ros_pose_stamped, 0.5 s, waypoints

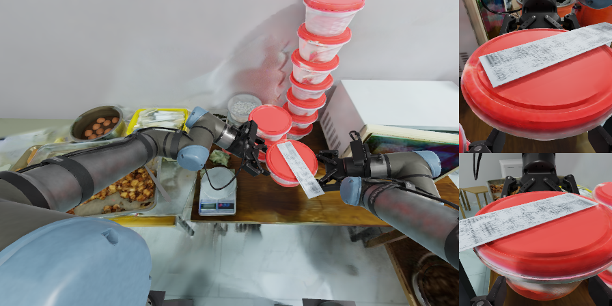R 435 -245 209, 17 90 -39, 98 -19 0, 88. L 457 -124 211, -16 -82 -55, -98 19 0, 88. Camera 80 -4 767, 60 4 -80, 4 -100 -2
right_pose: {position: {x: 0.4353, y: -0.2455, z: 0.2086}, orientation: {x: -0.644, y: -0.531, z: -0.424, w: 0.352}}
right_gripper: {position: 0.0876}
left_pose: {position: {x: 0.4574, y: -0.1243, z: 0.2110}, orientation: {x: 0.559, y: -0.678, z: 0.302, w: 0.368}}
left_gripper: {position: 0.0876}

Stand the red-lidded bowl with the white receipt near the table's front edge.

right_pose: {position: {x: 0.4322, y: -0.2507, z: 0.1766}, orientation: {x: -0.647, y: -0.527, z: -0.426, w: 0.350}}
left_pose: {position: {x: 0.4549, y: -0.1303, z: 0.1789}, orientation: {x: 0.554, y: -0.680, z: 0.304, w: 0.372}}
